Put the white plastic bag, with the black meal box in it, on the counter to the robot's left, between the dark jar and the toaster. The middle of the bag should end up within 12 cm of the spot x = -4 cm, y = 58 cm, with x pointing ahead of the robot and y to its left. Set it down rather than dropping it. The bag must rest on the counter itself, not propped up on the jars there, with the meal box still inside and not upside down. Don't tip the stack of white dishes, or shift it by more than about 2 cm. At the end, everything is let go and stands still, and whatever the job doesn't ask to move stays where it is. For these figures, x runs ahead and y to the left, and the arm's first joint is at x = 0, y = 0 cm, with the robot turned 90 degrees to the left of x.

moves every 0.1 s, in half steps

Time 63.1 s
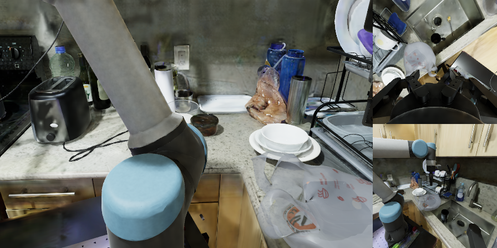C526 R568543344503600501444502417085

R503504505
R514518517496498498500
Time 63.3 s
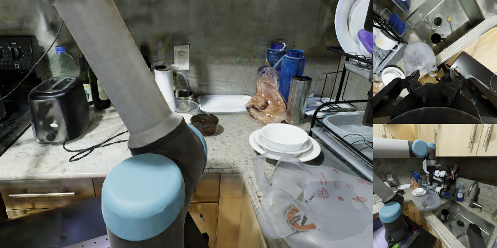C526 R568543344503600501444502417085

R526538536492496496500
R536562560488496497500
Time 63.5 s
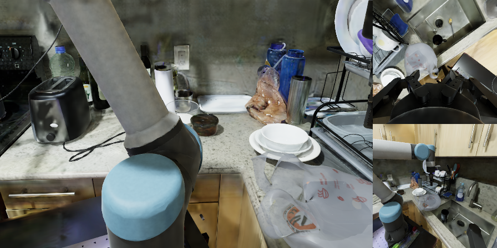C526 R571546348505600498446501416085

R539580582485496493500
R537596609485494489500
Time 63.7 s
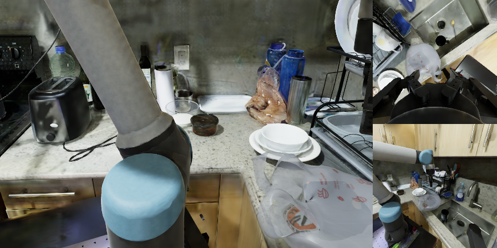C526 R575553356508599493447498415085

R523606629487492485500
R505612647487492482500
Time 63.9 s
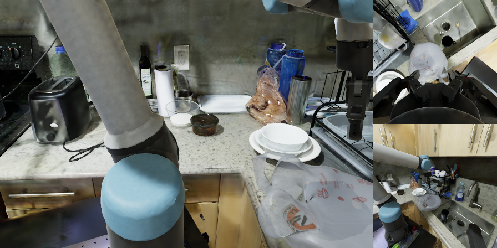C526 R578562368514598489449498414085

R483612655490494480500
R460608657493494476500
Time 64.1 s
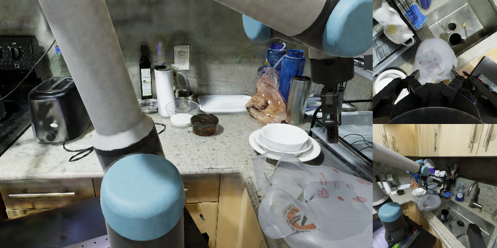C526 R576572383522597487450499413085

R441602648497494475500
R425592632501492477500
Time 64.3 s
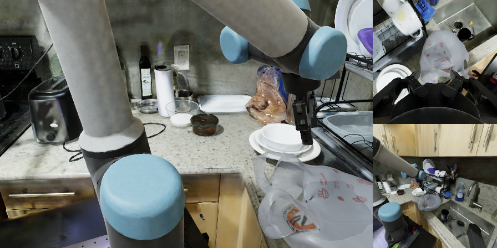C526 R571581397530594487452503412085

R418580613503494480500
R421566589504494482500
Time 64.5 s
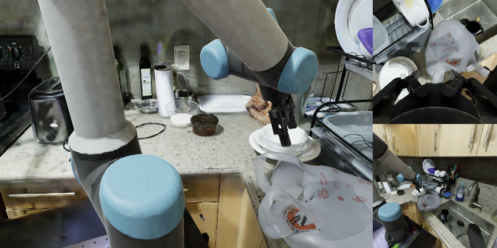C526 R564587407537592489455508411085

R434550562503496488500
R456534534503498493500
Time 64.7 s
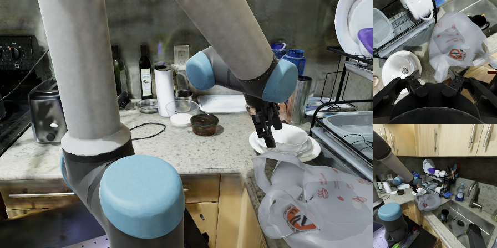C526 R559591413541591491456511411085

R478518511
R492510499
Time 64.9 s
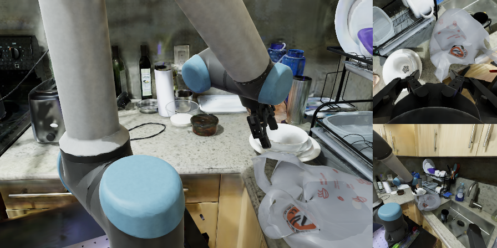C526 R557592414542591492456512411085

R497506495
R495506496
R497506495
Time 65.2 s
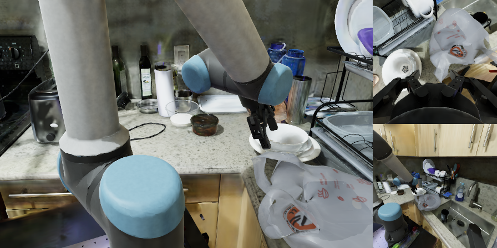C526 R557592414541591491456512411085

R498504497
R499504498
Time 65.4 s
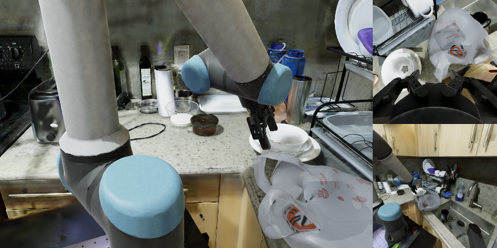C526 R557592414541591491456511411085

hold
hold
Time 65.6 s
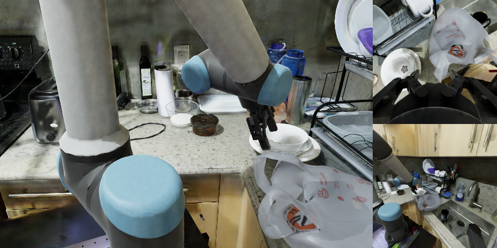C526 R557593414541591491456511411085

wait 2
R506508495
R514518492500498500500
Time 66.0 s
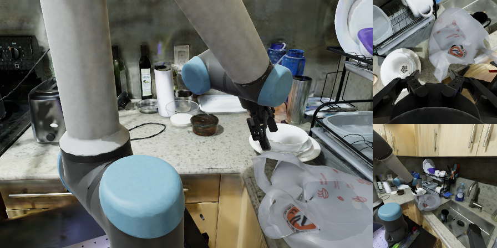C526 R558593413541591491456511411085

R519524489
R520524490
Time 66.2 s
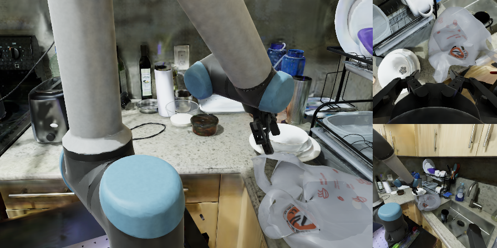C526 R559596412541591491457511410085

R519524489500498500500
R517522490
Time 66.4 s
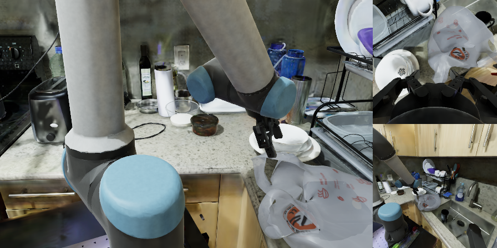C526 R561598411541591491457511410085

R515524494
R515524497
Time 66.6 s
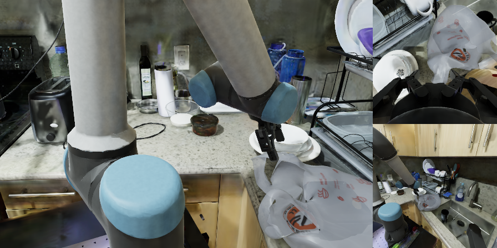C526 R562600411541591491458511410085

R513526498
R510522497
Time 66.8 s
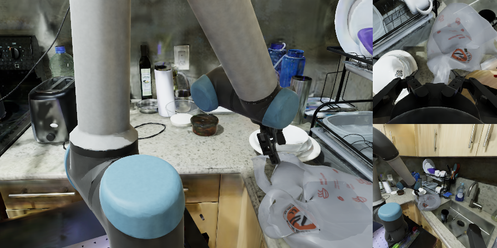C526 R564602411541591491458511410085

R509520499
R509518499
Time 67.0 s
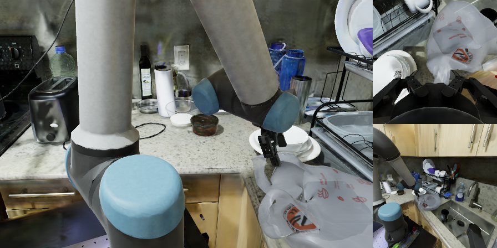C526 R564604410541591491458511410085

R506514498
R506514498
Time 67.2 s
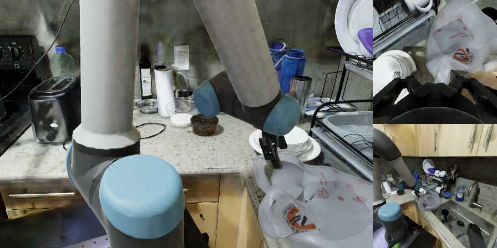C526 R565605410541591491458511410085

R506512498
R507514500
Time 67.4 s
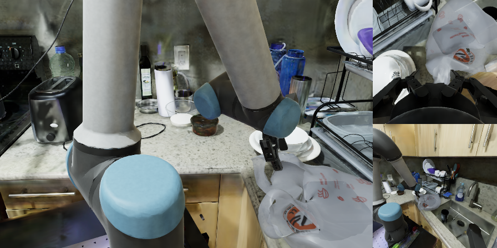C526 R565606410541591491458511410085

R504512499
R504510499
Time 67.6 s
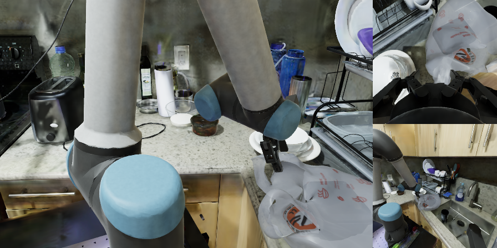C526 R566607410541591491458511410085

R504508499
R504508499
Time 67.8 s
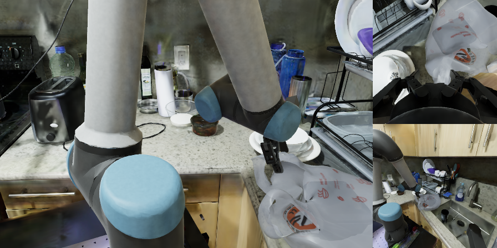C526 R566608410541591491458511410085

R504508499
R504508499
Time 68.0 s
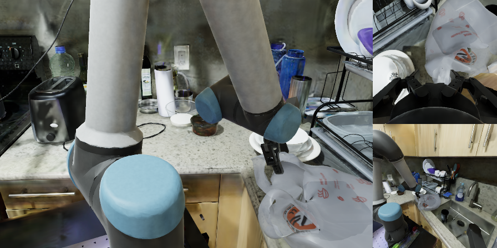C526 R566609410541591491458511410085

R504506499
R504506499
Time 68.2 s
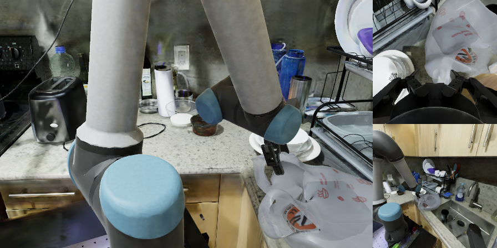C526 R567609410541591491458511410085

R503506500
R503506500
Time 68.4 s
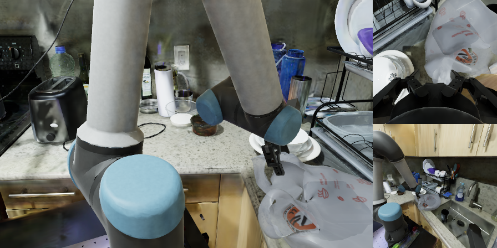C526 R567610410541591491458511410085

R503506500
R503504500
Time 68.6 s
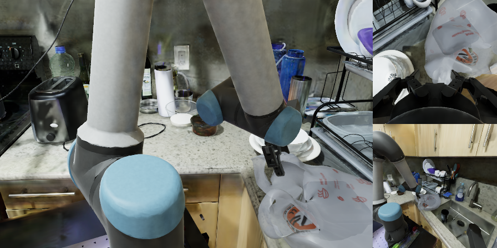C526 R567610410541591491458511410085

R503506500
R504506499
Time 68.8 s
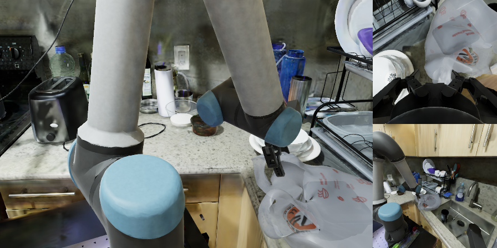C526 R567610410541591491458511410085

R504506499
R503504500
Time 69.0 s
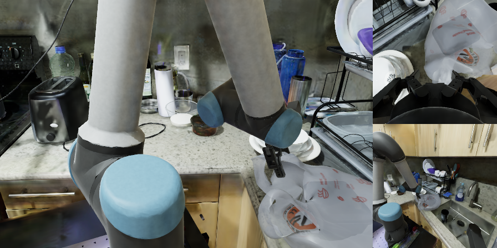C526 R568611410541591491458511410085

R503504500
R503504500500498500460
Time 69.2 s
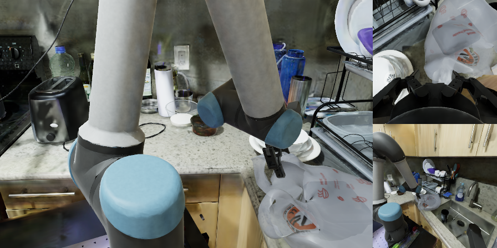C526 R568611410541591491458511410084

R503502500500498500460
R500500500500500500460
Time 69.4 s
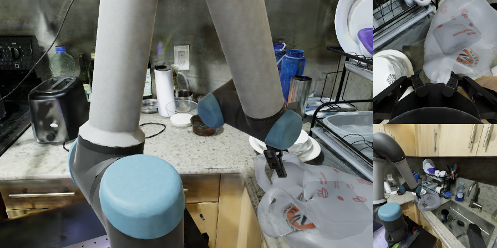C526 R568611410542591491458511410059

R500500500500500500460
R500500500500500500460
